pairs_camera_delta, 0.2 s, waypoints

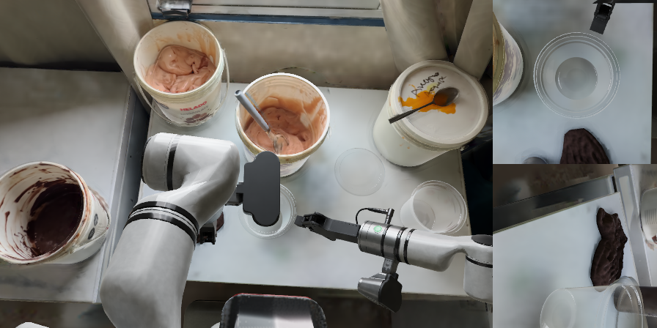R 109 116 768, -73 -8 68, -57 -49 -66, 0. L -61 104 679, 0 32 95, -3 95 -32, 33. Camera 907, 0 -32 -95

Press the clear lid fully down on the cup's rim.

R: position x=-19 y=-10 z=+1 rotation rx=-1.3 ry=+5.3 rz=-5.8 | L: position x=+0 y=+0 z=+0 rotation rx=+0.1 ry=+0.0 rz=-0.1 grip=-1
